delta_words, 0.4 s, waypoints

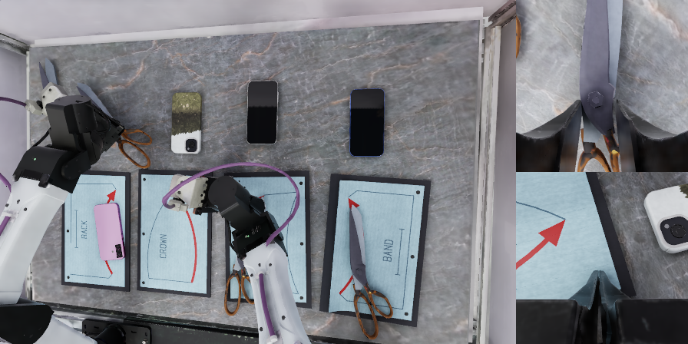R -263 656 -50, -88 40 25, 28 1 96, 0. L -490 640 90, -47 75 47, 73 3 68, 31. Camera 681, -19 98 -3, 98 19 0

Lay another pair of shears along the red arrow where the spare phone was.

R right 2 down 5 near 1 tipnear 1 tipright 1 L right 28 up 71 near 24 tipaway 9 cw 4 tipright 1 close 18
